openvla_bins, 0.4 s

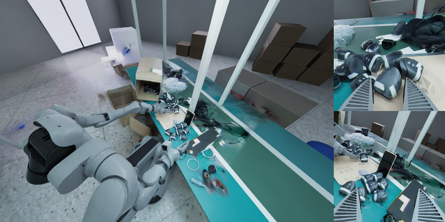R 84 204 748, 45 -31 84, 89 5 -46, 119. L 32 -22 1152, 69 1 72, 53 67 -52, 68. Camera 871, 1 -68 -73

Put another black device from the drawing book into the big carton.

128 128 128 128 128 128 252 128 127 128 128 128 128 126
